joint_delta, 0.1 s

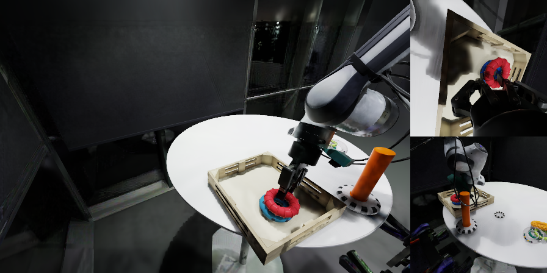R joints -16 24 29 -136 35 152 -28, 474 184 47, -7 46 -89, -12 88 46, 45. Camera 285 553 445, 77 -42 -48, -50 -87 -4

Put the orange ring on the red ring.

R503492496497495496506501
